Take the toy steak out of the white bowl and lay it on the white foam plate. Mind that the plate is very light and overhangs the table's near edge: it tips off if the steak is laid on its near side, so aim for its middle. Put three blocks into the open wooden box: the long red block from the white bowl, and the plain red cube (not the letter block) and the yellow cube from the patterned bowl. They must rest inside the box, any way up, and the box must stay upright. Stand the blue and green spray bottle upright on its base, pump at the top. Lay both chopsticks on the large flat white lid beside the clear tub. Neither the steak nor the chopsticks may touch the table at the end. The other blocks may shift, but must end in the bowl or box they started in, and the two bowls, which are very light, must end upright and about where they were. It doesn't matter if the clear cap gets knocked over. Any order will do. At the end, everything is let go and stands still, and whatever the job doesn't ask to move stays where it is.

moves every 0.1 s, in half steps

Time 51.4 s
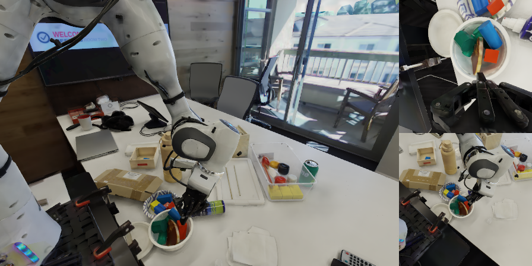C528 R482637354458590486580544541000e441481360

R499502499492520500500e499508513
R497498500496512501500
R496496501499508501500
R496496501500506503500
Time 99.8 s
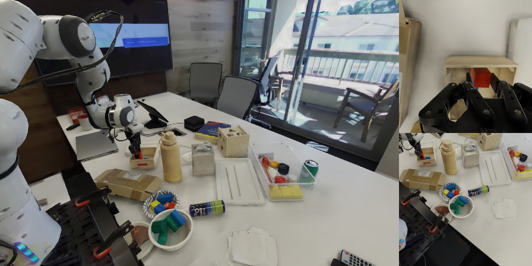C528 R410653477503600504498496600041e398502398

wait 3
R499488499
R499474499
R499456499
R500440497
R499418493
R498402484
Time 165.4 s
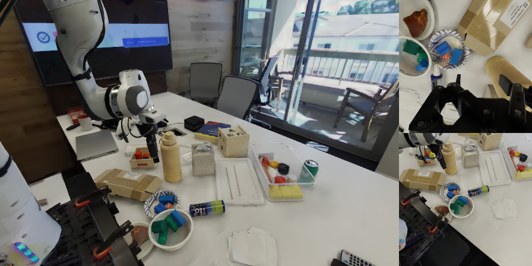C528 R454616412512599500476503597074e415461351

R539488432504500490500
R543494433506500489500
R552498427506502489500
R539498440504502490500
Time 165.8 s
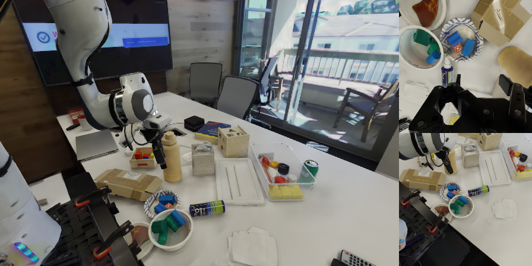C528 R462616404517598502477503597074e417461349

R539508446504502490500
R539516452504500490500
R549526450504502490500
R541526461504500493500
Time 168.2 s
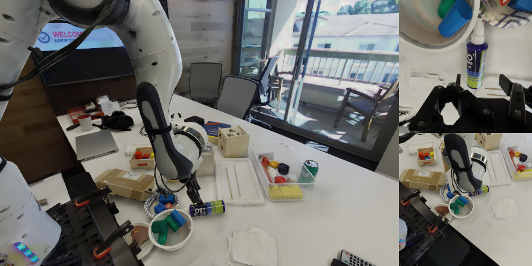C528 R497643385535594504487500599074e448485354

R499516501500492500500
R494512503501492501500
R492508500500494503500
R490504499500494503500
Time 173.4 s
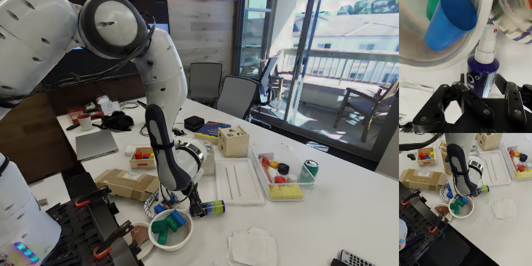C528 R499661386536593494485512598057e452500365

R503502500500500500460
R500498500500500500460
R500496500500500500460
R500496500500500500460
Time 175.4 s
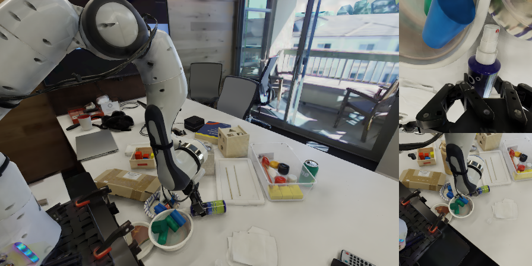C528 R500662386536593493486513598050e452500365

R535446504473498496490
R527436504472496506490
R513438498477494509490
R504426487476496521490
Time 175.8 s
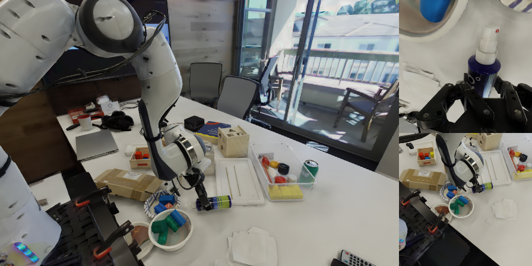C528 R505657389535592481485526596050e448498369

R497420477482496536490
R491414475486498548490
R488414475500498554490
R488418475513500555490
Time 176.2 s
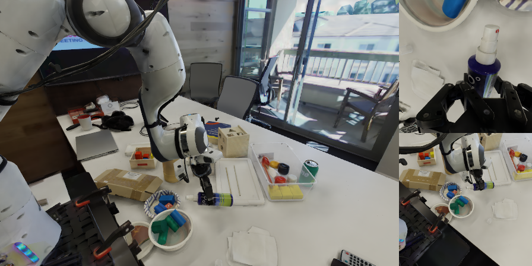C528 R506650388515596476481527594050e452493357

R488428475522504552490
R484438476524508552490
R483446483526510551490
R486450492526512548490
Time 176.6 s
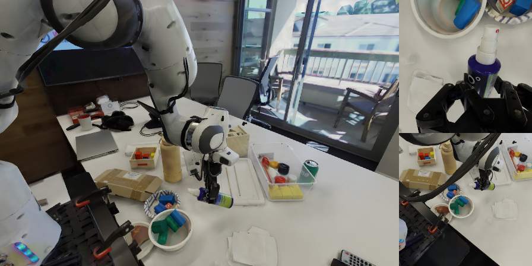C528 R505642384488599487482510598050e457490339

R490456496527514546490
R493462501527516546490
R494472503527520546490e525532446
R497476503527522546490e526542453
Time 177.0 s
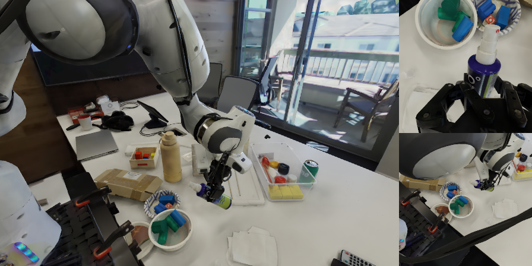C528 R505637381466594501492496600050e460492327

R500480506526524548490
R500480508526524548490
R502482510526526548490
R503484511524528546490
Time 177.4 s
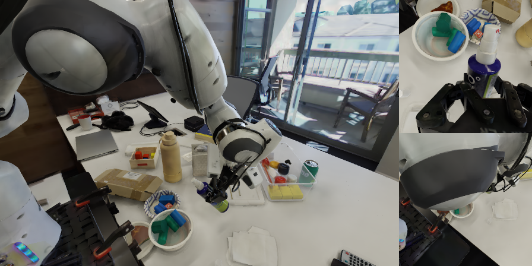C528 R504634380446583516508486599050e464499321

R506486511522532546490
R506488511522532546490
R506490514519534547490
R506492514516536547490
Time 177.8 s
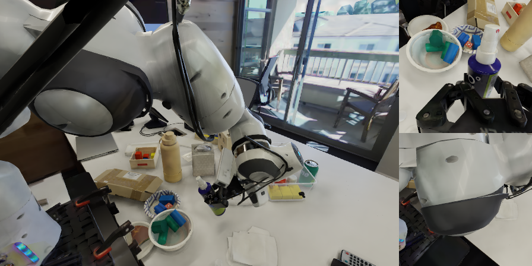C528 R504634379433567531527483595050e467509315

R507494515513538547490
R509494514510540547490
R509496514507540547490
R510498513506540545490
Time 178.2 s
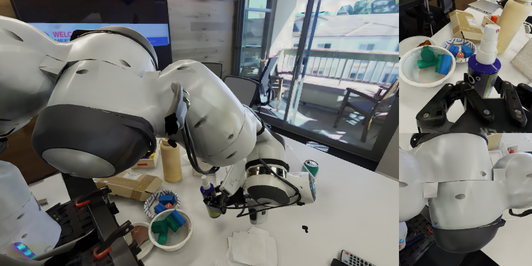C528 R504634379428551547548488587050e470520311

R509502511503540545490
R509504511500540545490
R507506510499528533490
R507508510500518520490
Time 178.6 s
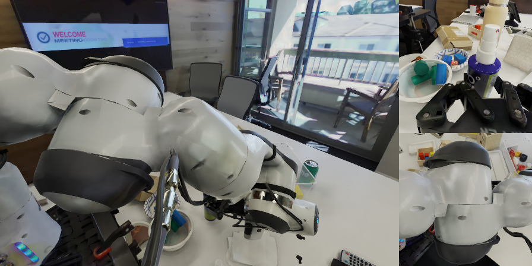C528 R504637379429537559563498577050e470529308

R507506510500508511490
R506500511501504507490
R504494510
R504492510
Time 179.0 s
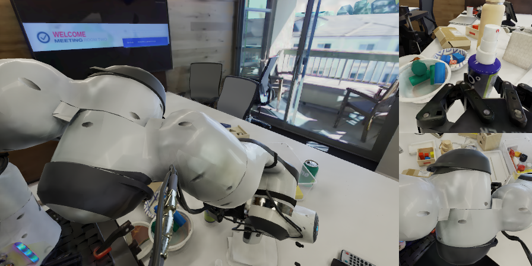C528 R505639379429536561565499576050e470532307

R502490510
R502488510
R502488510
R502488510
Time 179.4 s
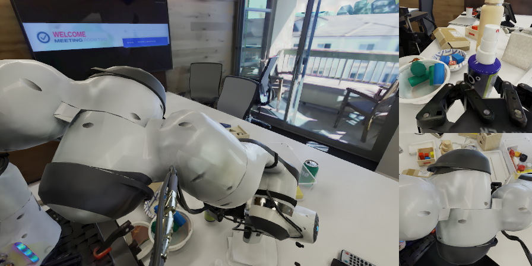C528 R505638380429535562565499576050e470532308

R500492506
hold
hold
R499498496
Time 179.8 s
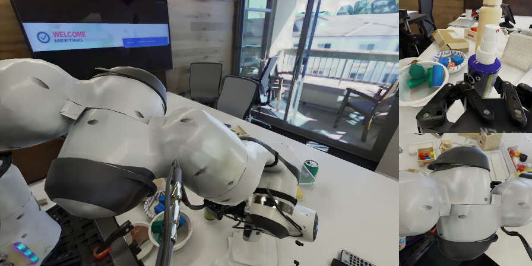C528 R505638381429534562566500575050e470533309

R499498496
R499496496
R500496497
R499496499
R499496499
hold
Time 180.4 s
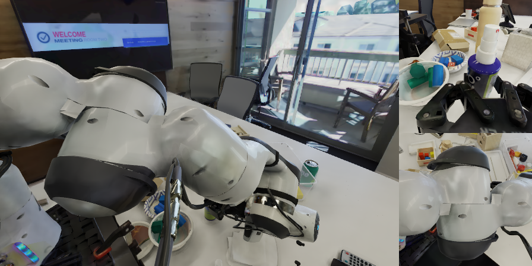C528 R505637380429534562566500575050e470532309

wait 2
R496500499
R496500499
R497510500
R497518500
R500524500
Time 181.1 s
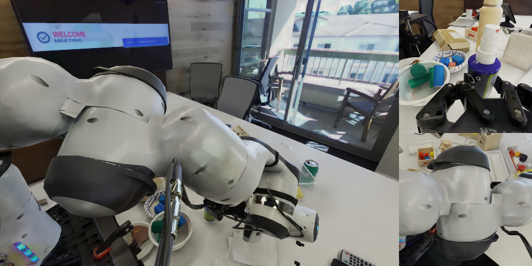C528 R505638380429534561565500576050e470532309

R501530501
R501532504
R504532507
R507530507
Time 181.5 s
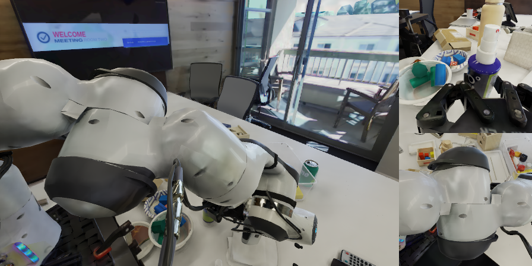C528 R504639379428534561565501576050e470533309

R510526507
R513522507
R513520507
R513520507501500496538
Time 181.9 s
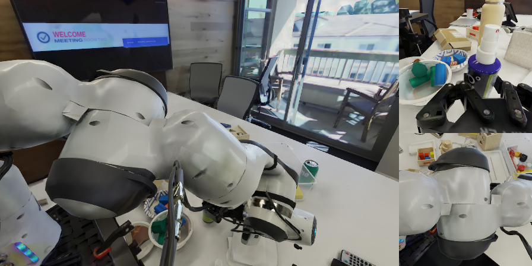C528 R504640379428534561565501576050e470534310

R513520507501500496538
R510520507501500499538
R507516504501500499530
R501512501500500500522
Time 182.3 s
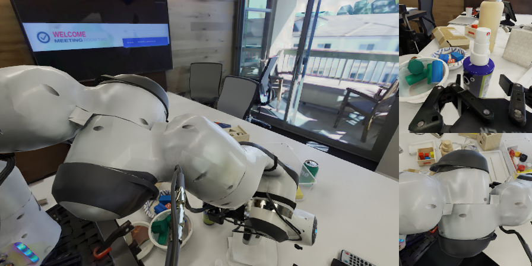C528 R505642380429534562566500576079e471536311

R499508499500500500513
R500502497500500500505
R500498497
R500496497
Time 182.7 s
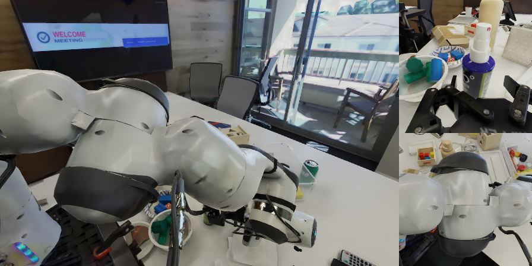C528 R505643380429534562566500575088e471537311

R497496497
R496494499
R497494500
R497494500
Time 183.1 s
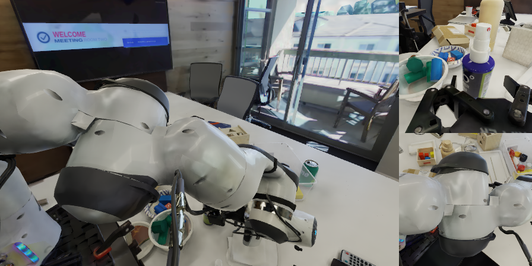C528 R505643380429534561565500576088e471537311

R496496499
R508486489
R520478477
R538464464
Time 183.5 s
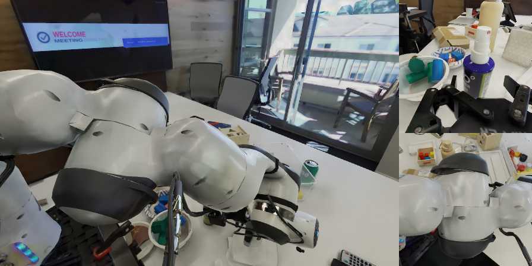C528 R506641379429534562565499576088e470537310

R553454454
R572442441
R583434433
R565454451
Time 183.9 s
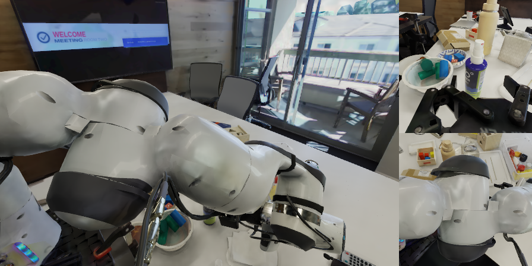C528 R515631370429534562565498576088e470537309

R542480474
R520506497
R506518508
R504518510
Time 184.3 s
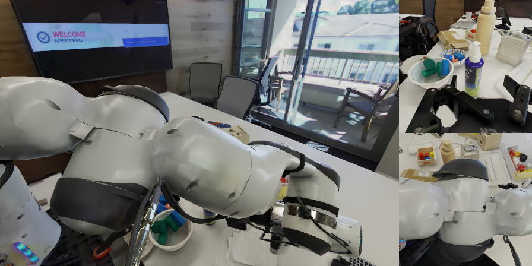C528 R518630367429533562566499576088e470540309

R506508506
R508498500
R508490494
R504490493
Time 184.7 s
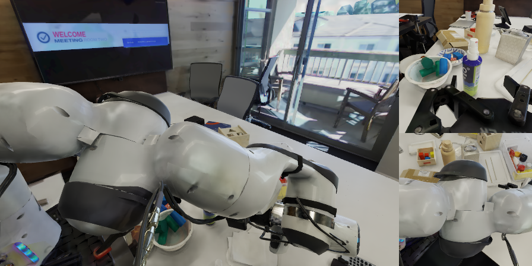C528 R519631368429534562566500575088e470542311

R500492494
R496496496
R494496497
R494496497
R494496497
R494496497
R494496497
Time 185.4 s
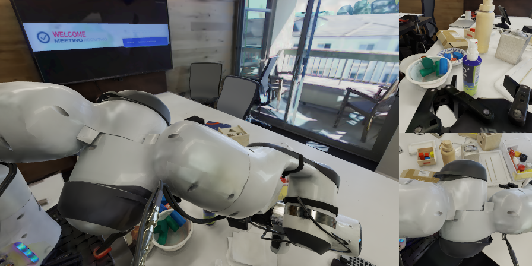C528 R520631368429534562566500575088e470542311

R496498499
hold
hold
hold
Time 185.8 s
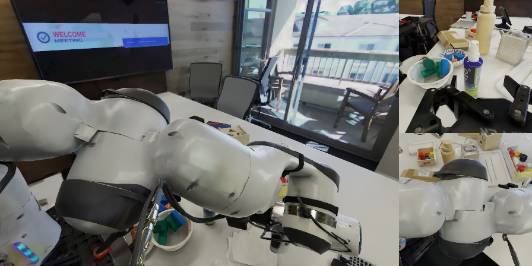C528 R519630368429534561565500576088e470541310

R503504500
R503504500
R504504501
R504502501
R503502503
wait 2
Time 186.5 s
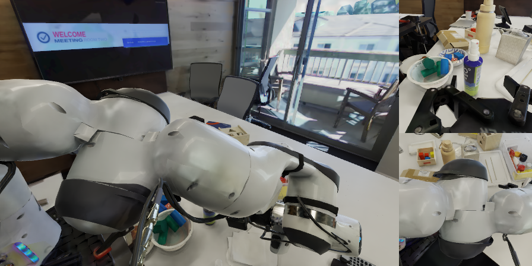C528 R519630368429534562566500575088e470541310

hold
hold
hold
hold
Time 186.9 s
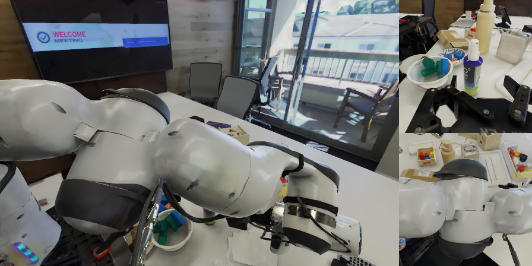C528 R519631368429534562566500575088e470541310

hold
hold
hold
hold
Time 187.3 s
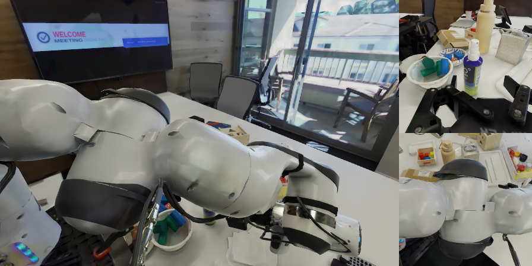C528 R519631368429534562566500576088e470541310

done
